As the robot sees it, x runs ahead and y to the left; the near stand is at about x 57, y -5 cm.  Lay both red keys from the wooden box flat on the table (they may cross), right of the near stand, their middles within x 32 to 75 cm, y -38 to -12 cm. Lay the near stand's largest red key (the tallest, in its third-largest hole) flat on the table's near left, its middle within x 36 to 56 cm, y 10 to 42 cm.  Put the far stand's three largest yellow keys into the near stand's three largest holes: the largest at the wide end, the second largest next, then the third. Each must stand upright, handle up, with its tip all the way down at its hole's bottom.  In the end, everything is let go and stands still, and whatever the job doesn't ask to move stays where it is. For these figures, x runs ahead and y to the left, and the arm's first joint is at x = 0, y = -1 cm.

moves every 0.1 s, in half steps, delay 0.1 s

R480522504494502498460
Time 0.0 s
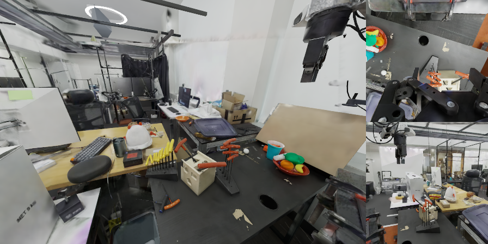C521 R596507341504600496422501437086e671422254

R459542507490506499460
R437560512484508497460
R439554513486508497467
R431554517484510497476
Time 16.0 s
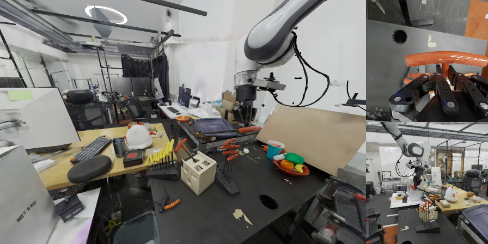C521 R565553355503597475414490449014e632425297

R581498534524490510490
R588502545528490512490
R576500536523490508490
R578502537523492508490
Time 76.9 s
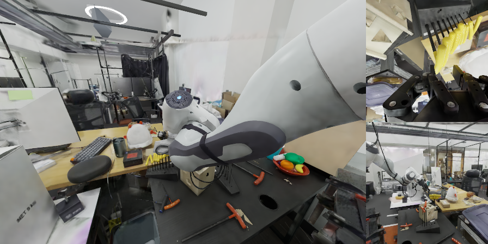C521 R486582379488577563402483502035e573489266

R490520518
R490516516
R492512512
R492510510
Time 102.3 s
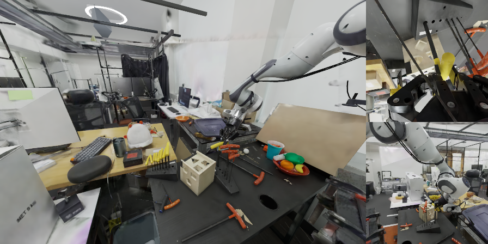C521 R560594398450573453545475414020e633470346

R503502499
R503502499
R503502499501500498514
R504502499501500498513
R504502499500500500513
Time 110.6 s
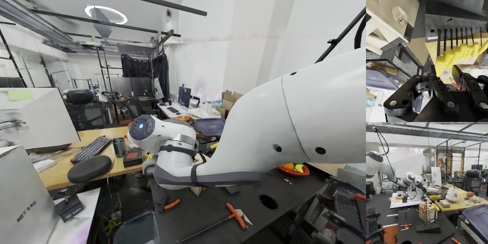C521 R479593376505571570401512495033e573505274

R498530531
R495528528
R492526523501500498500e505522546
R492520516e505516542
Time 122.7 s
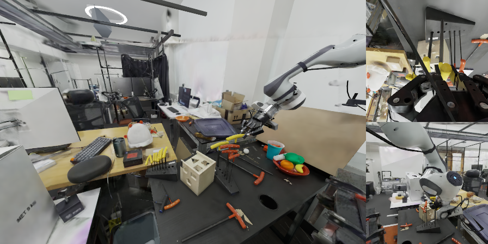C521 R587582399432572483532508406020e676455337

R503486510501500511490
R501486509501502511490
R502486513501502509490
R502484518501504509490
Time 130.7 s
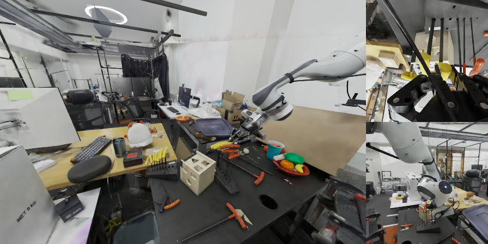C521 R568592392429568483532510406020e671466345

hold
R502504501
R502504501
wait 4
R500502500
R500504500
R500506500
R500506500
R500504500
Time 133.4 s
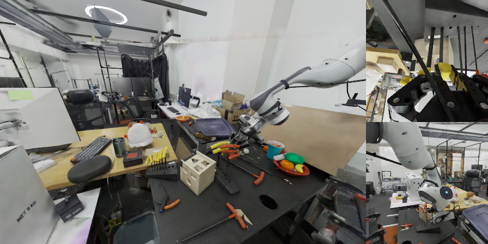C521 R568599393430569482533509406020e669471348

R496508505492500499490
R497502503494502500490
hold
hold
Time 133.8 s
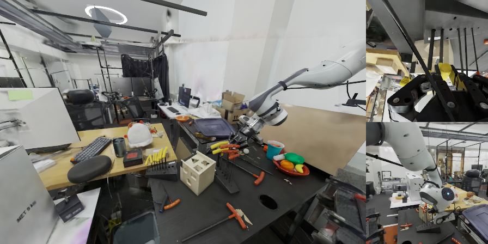C521 R568601394430569481534508406020e668472348

hold
R497500501496502501514
R497500501496502501509
R498500499496500501509
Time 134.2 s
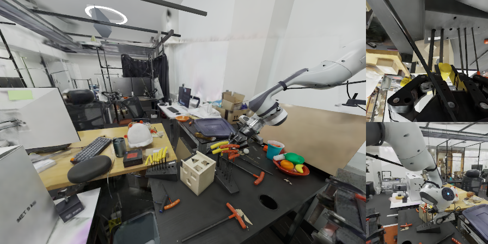C521 R568601394430569481533507406023e668473348

hold
hold
hold
hold
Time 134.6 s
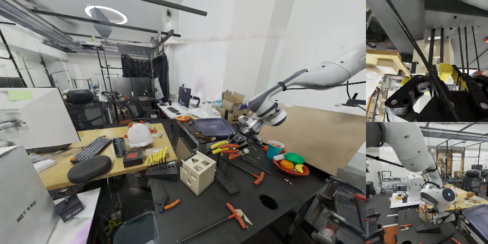C521 R567601394430568480532506406028e668473349

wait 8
R517492506
R530484510
R553472518
R569462521
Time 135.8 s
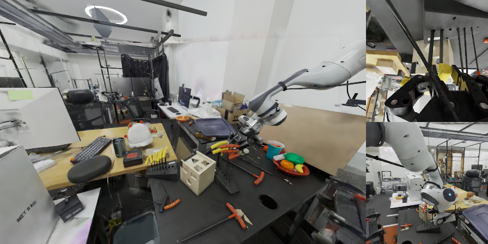C521 R569601395430568479533505406028e669473348

R574436531499508496500
R572414537499516491500
R540394532497528484500
R505378523494536479500
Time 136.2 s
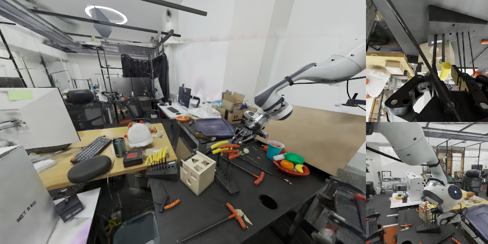C521 R579594402430570483528504404028e672467345

R469378511491542476500
R452388505492546474500
R437410498493548472500
R430426493494550473500
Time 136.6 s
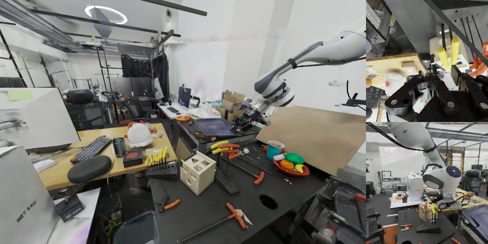C521 R574577407435576492509497400028e665453338

R427448490494550473500
R430464489494548473500
R448478491496540480500
R446486490498538482500
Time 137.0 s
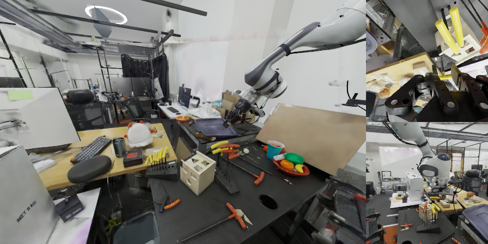C521 R560568406445583501487493401028e650444332

R444492492498538482500
R446498492498536482500
R434498490499536485500
R425500490498538487500
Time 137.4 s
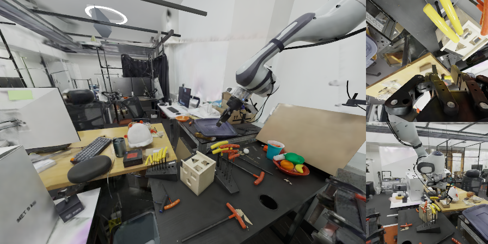C521 R550566404453588508469492405028e637441327

R427502490499536489500
R426508488501538492500
R422512486502538494500
R429516486501536496500
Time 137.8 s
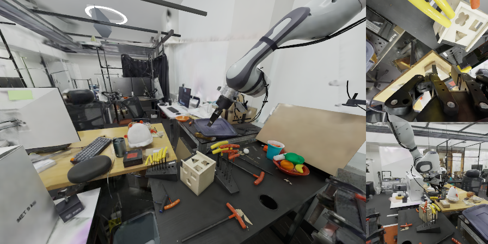C521 R537565400460591514452493412028e625441321

R425524483504538499500
R423532484506540502500
R430538487505536504500
R428546482508536507500
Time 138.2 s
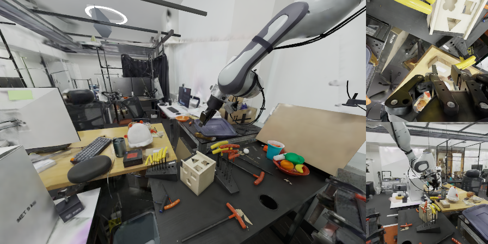C521 R525564396464591522437494423028e614442314

R428552482511538510500
R441550486511534510500
R439556479514534513500
R439560475515536518500
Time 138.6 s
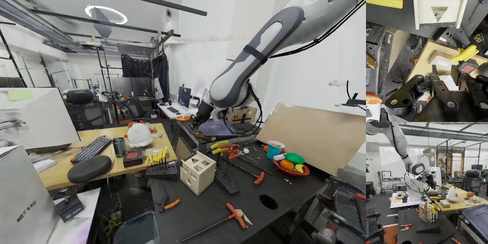C521 R514566391465588531424493435028e603446307

R456554485514530513500
R456558481516532516500
R454560480520534522500
R448564474523538525500
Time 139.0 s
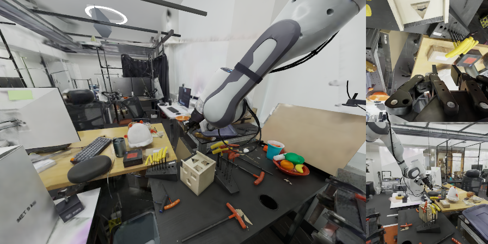C521 R505571385464583542416490447028e592453297

R442570466525540525500
R440574465527542526500
R437572468531542527500
R435568474535540527500
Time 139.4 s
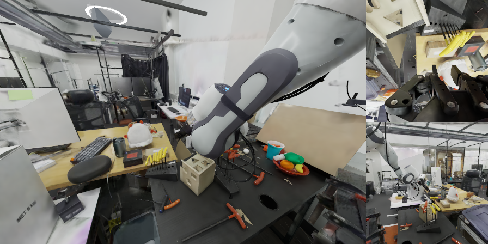C521 R496576377464575556408482465028e581467279

R434570476535538527500
R431570479538538525500e510802341
R431572481540536526500
R442582504538536525500e532740460
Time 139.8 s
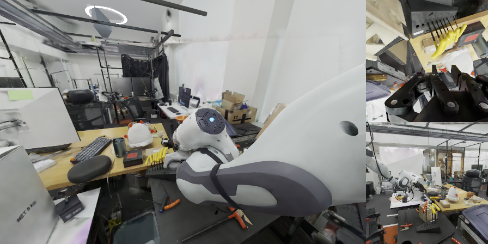C521 R486582368469564570405472484028e576495252

R454586523538536524500e520672517
R474584540532530519500
R490578560524528517500e490560573
R497566566516522514500e484532579
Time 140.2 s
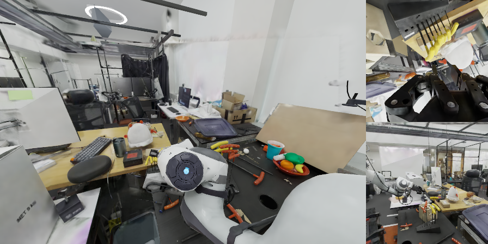C521 R478589364474550583407464492028e579518246

R501558566509518510500
R505554559504514506500
R509554549501510503500
R512558540502508501500
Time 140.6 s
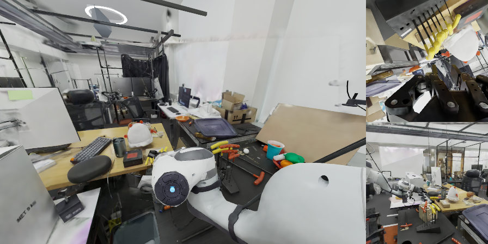C521 R475592369478542588410457498028e577520253

R515560537501508498500
R518562536501508498500
R518564534499506497500
R521560530497504497500
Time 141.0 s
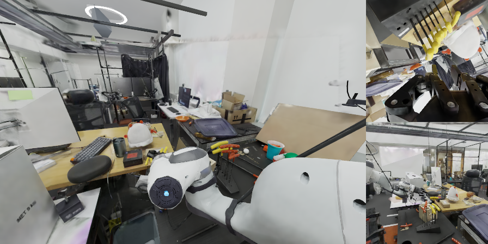C521 R474593371480539590411454499028e577520257

R525558527496504494500
R528556524494504494500
R526556522494502494500
R529556520494502494500
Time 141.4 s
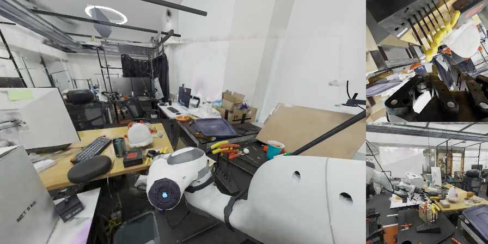C521 R473594372480538590412453500028e576521259

R528556522494502492500
R525548521496502494500
R514532513
R504514506
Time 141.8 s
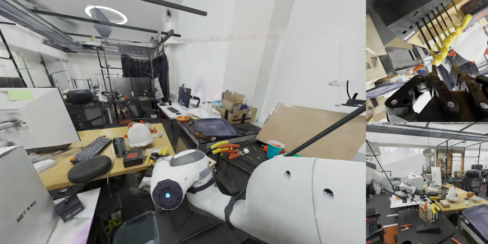C521 R476600375482540590411455502028e576522261

hold
R496496494
R497494495
R501494498
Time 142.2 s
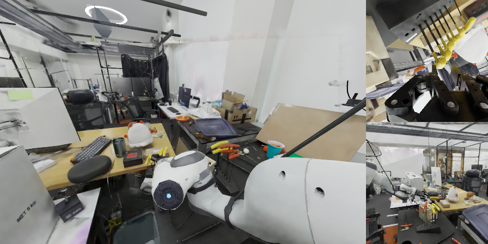C521 R476601375482540590410456502028e576523262

R502494501
R502494501
R502496501
R502496501
R502496501
R502496501
R499500515501500504500
R495506526501500509500
R494510530501500511500
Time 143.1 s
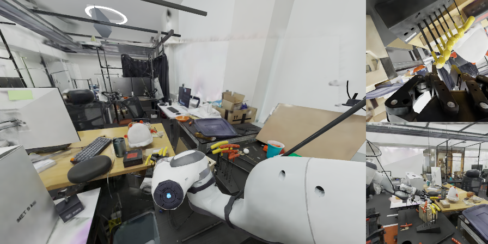C521 R476600376481539590411455501028e576523263

R492516531497500508500
R487520527496500507500
R485520520496500505500
R485518514
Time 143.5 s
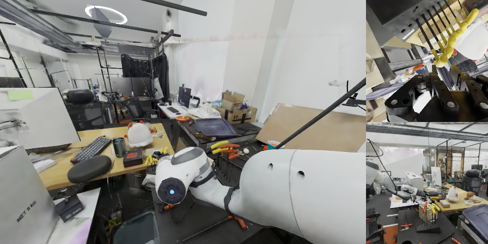C521 R476601380480537591412453500028e576523267

R486518510e495488545
R488518511e495488545
R489518513
R491512514
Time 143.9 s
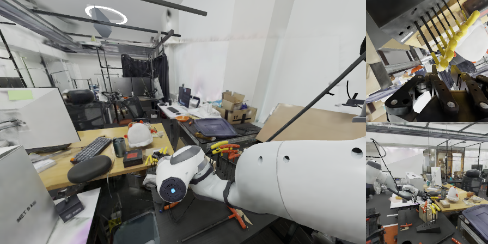C521 R475603382478538590412452499028e575522271

R492510510
R496512505
R498512499
R501512498
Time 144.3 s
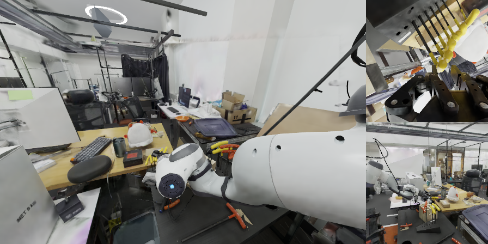C521 R474602384478538590413451499028e575521274

R501512498
R502510501
R501506503
R501504504
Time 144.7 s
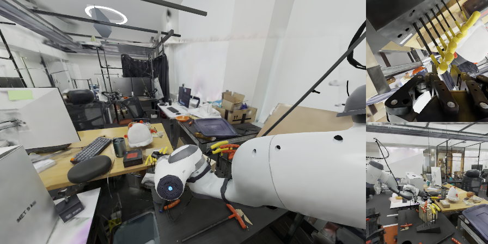C521 R474604383479539590413451501028e575522275

hold
hold
hold
hold
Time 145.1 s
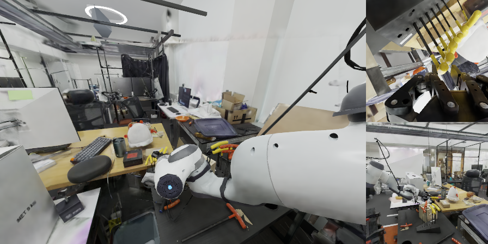C521 R474604384480539590413451501028e575522276

hold
R501500498500500500472
R501500498500500500472
R501500498500500500475
R501500498500500500485
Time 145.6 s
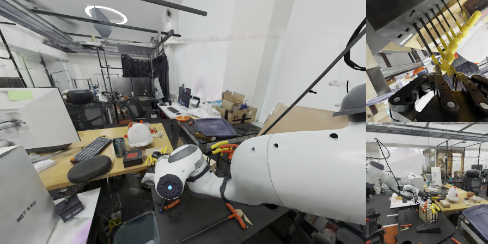C521 R474604384480539590413451501016e575522276

R501500498500500500485
R501500498500500500485
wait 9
R502494501
R502488501
R502482501
R502474501
R501468503
R499464502e489460494
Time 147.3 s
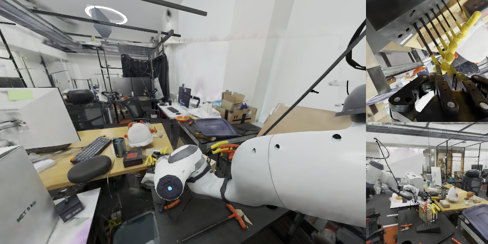C521 R474603383480539590413451501015e575521275

R499460504e489458494
R501462504
R501464504
R501466503
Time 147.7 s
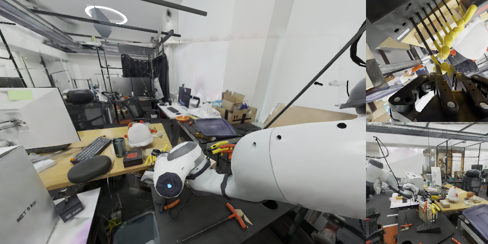C521 R474600384480538590413451501015e575518274

R502468501
R502468501
R502468501
R502468501
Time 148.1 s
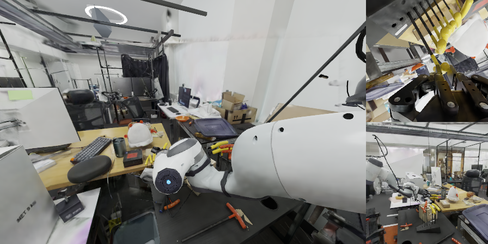C521 R474596384480538591413451501015e574516273

R502474501
R502480501e495468503
R501486503e494472504
R501488503
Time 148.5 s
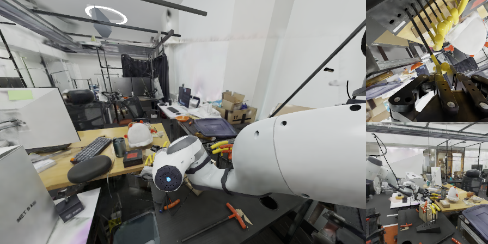C521 R474594383480537591413451501015e574514272

R501490504
R502490507
R500492506
R501494504
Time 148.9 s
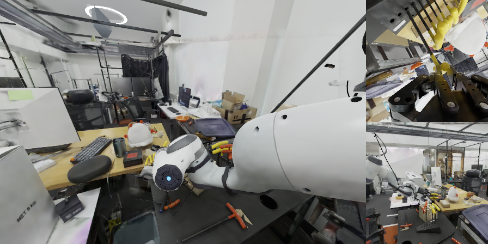C521 R474593383480538590413451501015e573512272

R499498504
hold
hold
hold
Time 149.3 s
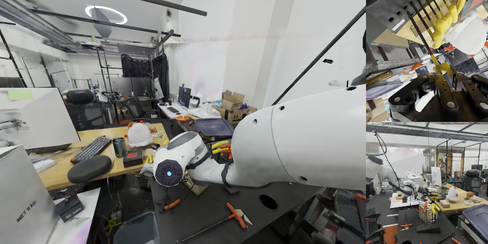C521 R474592384480539590413451502015e573510273

hold
hold
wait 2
R512458515496492494490
R525416532491486490490
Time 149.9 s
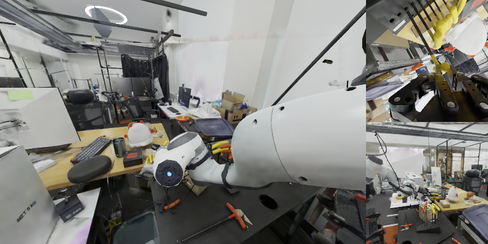C521 R474593384479540589413451502015e573509273

R547388550482478483490
R565372558475474479490
R575396553470470475490
R580424544465468473490
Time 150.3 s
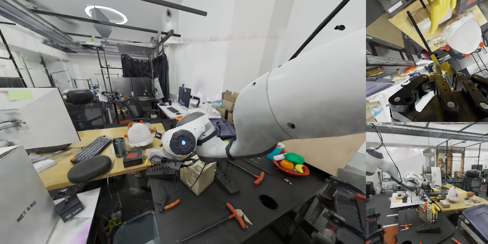C521 R478579392472547584410457494015e573497276

R578452533463468473490
R572462524463466473490
R564458524463464473490
R563452526464462475490
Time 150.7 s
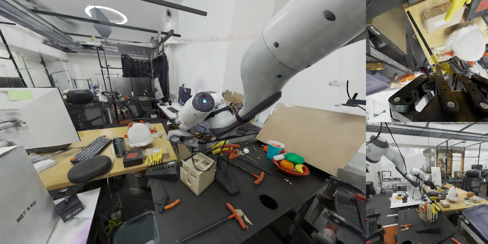C521 R489573399467564569406468485015e579476292

R562452529466464476490
R555460525477474480490
R562470523476474477490
R571490520473472474490
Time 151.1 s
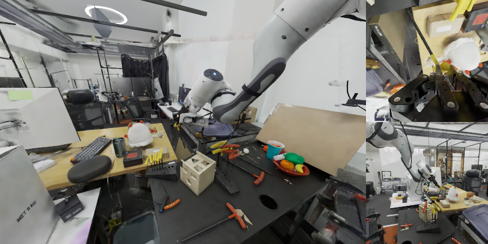C521 R495564406462576553408473473015e597461316

R580502521466468469490
R596506528467466474490
R607508534467466478490
R593520523474472485490
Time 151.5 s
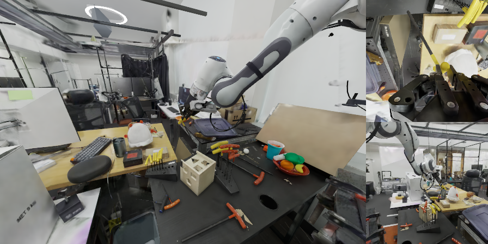C521 R503558411464586537411480460015e613456328

R593530512476474490490
R594540502477474494490
R599544500478472497490
R581544498480482497490
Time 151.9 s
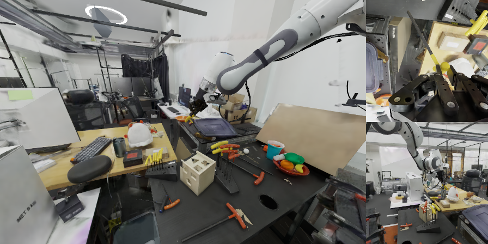C521 R516555416463589525417481447015e626455335

R585546499482484502490
R586550495483482507490
R596552492484480509490
R582548496484486509490e570514524
